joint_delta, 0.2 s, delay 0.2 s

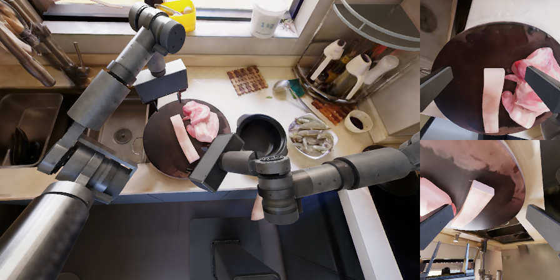R joints -13 110 -2 -80 -126 -68 48, 416 178 112, 30 44 -85, -83 56 0, 80. L joints -149 -89 134 -63 -39 107 -63, 627 281 113, 1 0 -100, 40 -92 1, 80. Camera 249 172 654, 40 -6 -92, -4 -100 5

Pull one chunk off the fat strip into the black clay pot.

R481500484508482514502420 L502491500543496482515431
